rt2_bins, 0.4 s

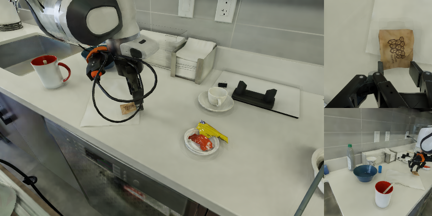R 424 -125 42, 4 -9 -99, 68 73 -4, 45. Camera 66 -427 399, 67 40 -63, 51 -86 0

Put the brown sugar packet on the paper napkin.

0 127 146 122 134 131 112 156
